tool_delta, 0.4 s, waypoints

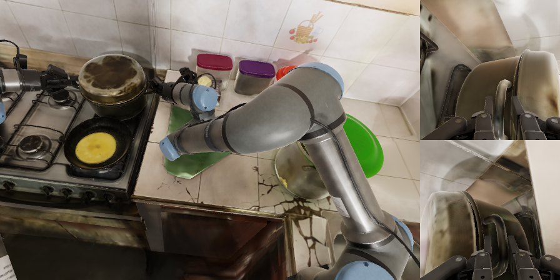R -129 709 723, -63 50 59, 57 81 -8, 19. L -436 717 731, 77 37 52, 37 -92 10, 22. Camera 751, 11 81 57, 99 -13 0

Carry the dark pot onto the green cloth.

R505485490500500500481 L503523491500500500501
